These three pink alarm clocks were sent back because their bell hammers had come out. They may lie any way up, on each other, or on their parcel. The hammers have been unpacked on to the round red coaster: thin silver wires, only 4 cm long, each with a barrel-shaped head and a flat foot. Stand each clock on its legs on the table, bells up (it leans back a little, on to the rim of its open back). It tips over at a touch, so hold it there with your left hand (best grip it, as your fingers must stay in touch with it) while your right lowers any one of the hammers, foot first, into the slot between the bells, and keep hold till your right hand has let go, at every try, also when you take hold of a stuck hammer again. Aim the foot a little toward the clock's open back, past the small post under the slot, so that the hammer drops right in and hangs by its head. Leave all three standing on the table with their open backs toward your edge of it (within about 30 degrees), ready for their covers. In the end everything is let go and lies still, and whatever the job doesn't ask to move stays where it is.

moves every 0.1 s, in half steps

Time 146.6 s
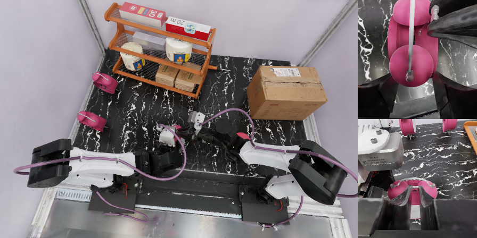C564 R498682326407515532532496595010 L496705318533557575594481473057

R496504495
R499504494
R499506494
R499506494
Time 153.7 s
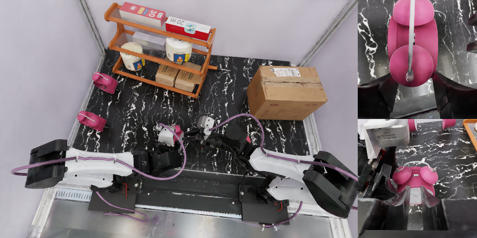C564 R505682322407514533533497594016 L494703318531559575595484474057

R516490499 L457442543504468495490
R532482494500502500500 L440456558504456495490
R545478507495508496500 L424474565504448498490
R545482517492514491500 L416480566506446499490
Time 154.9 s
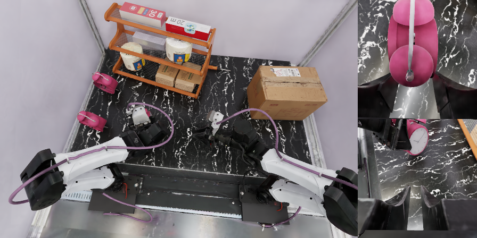C564 R515681325412523540542501591016 L467700337486562578594483530057

R493478515 L434474560513456503490
R495480514 L447472552512462501490
R497490508 L438472558513458503490
L438472561513456503490
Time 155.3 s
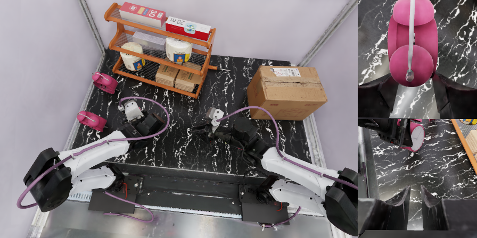C564 R514677327412521542543499590016 L459700342473562574588484545057

R500506500 L447472555513462503490
R500506500 L438472561515458504490
L437470562515456504490
L448468558516462502490
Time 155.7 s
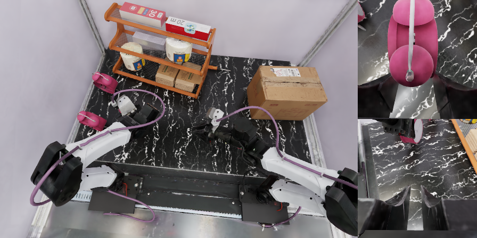C564 R514678327412522542543499590016 L449700349458563565577486563057

L438468564518456503490
L433470564516454505490
L442470556516460505490
L433470557517458508490
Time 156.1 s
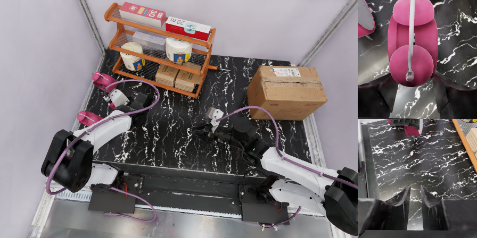C564 R514678327412522542543500590016 L441700356447563557563485576057

L437470550515460509490
L442470549513464510490
L441474543511464511490
L444480530510470513490
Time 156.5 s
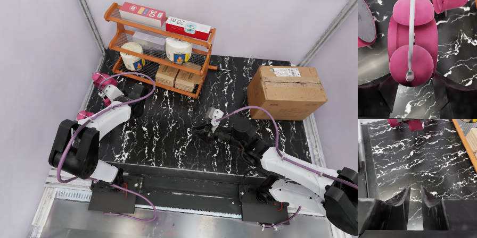C564 R514678327412522542543500590016 L436700363440562550551482584057

L447482522507472513490
L454482517507476513490
L461482518507480513490
L466486514507484513490
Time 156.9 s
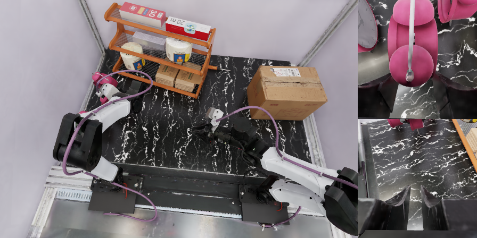C564 R514678327412522542543500590016 L432701365437563545545482587057

L469490511506484515490
L469492511507486513490
L469490514509486515490
L471484515510486513490
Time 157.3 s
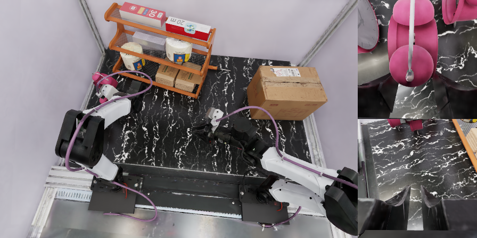C564 R514678327412522542543500590016 L431703366435563543542483589057

L473482512510488513490
L477480510509490512490
L478480509506492512490
L478480509506492512490
L478480509506492512490
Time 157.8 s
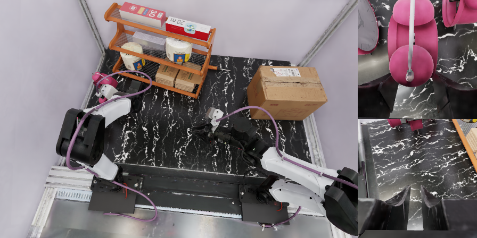C564 R514678327412522542543500590016 L430703366433562542541483590057

L480480507506492512490
L484482505507494510490
L489488501504496508490
L493494500
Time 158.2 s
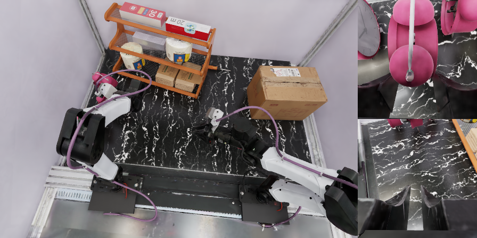C564 R514678327412522542543500590016 L428701367430558542539482590057

L497498498
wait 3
L501508498
L501514498
L501520498497500500490
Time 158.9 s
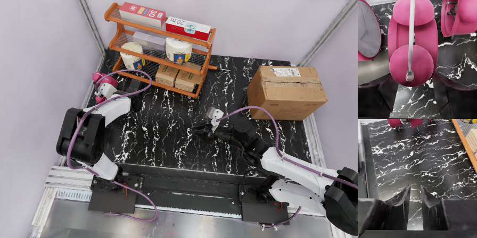C564 R514678327412522542543500590016 L427701367429557542539482590057

L501524498
L501528498
L501528498
L501524498
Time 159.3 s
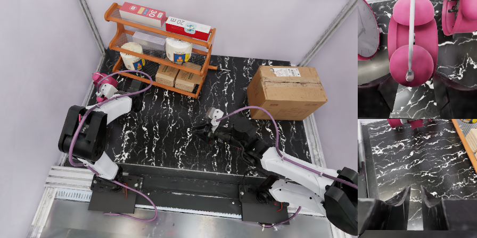C564 R514678327412522542543500590016 L428703368429557541539483591057

L501522496
L499520492
L499520489
L499520489
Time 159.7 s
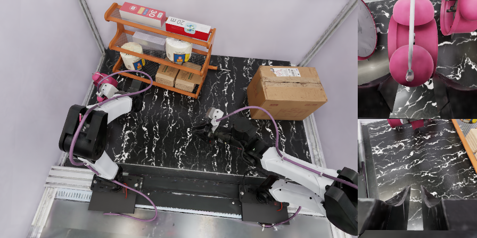C564 R514678327412522542543500590016 L428703369429557542539482590057

L498520486
L499518489
L500510493
L500510493
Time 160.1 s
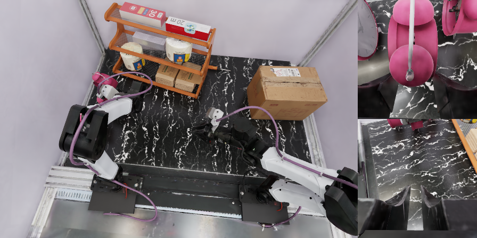C564 R514678327412522542543500590016 L427704368428556542538481591057

L502510491
L502510491
L503510492494502498490
L502510491494502498490
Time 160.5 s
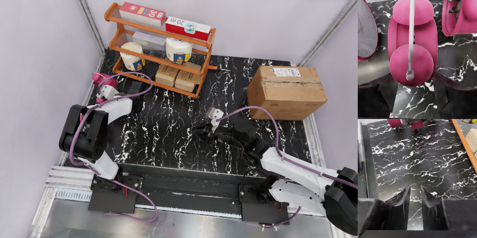C564 R514678327412522542543500590016 L427704368428555542538481590057

L502504494494502498529
L502498497494502498529
L502498497494502498528
L504500498494502498500
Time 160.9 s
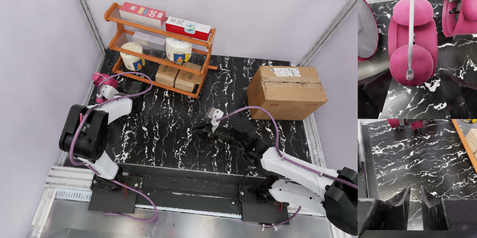C564 R514678327412522542543500590016 L427704368428555542538481591085

L517488491494502498500
L532478482495502496500
L554458469495502496500
L577438466499504494500
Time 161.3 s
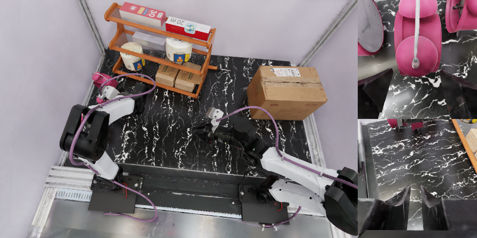C564 R514678327412522542543500590016 L430703365427555541539485591085

L586424460500502493500
L581422451499498494500
L560432448498494496500
L546446447494494498500
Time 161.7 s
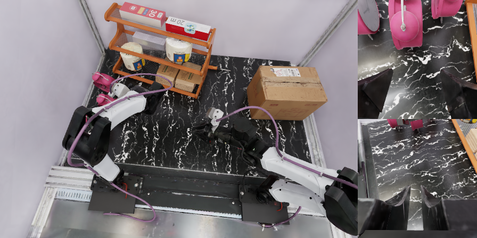C564 R514678327412522542543500590016 L444693362430555545541480589085

L521468456493492500500
L507480468491494498500
L500490477493496500500
L501494486493498500500
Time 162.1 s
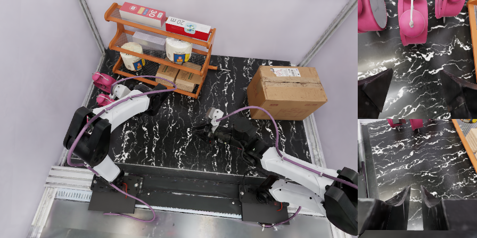C564 R514678327412522542543500590016 L445690359428555543539480590085

L504494488494498498500
L506494489494500498500
L506494492494500498500
L508496493494502498500
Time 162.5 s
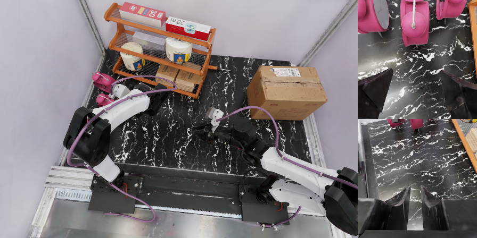C564 R514678327412522542543500590016 L445689358428555542538481590085

L506500495495500496500
L505504496
L505506496
L504506498
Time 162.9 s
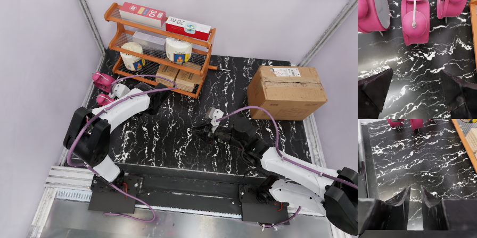C564 R514678327412522542543500590016 L445689357428556541538482591085

L503506500
L502504501
hold
hold
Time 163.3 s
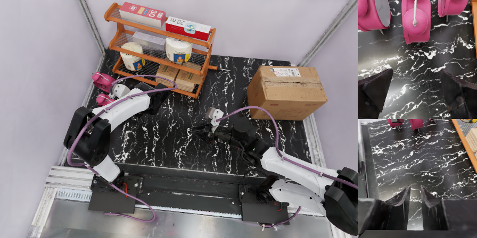C564 R514678327412522542543500590016 L446689357428557540538483591085

hold
hold
hold
hold
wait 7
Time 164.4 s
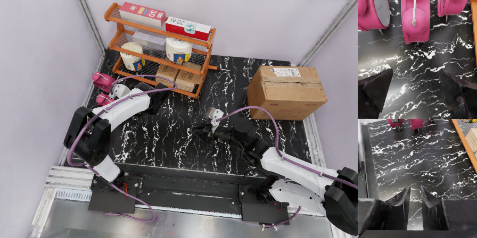C564 R514678327412522542543500590016 L446689357429557541538482591085

hold
hold
hold
hold
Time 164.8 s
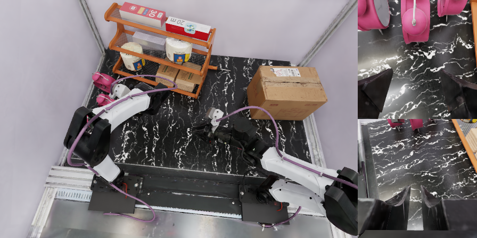C564 R514678327412522542543500590016 L446689357429557541538482591085

done
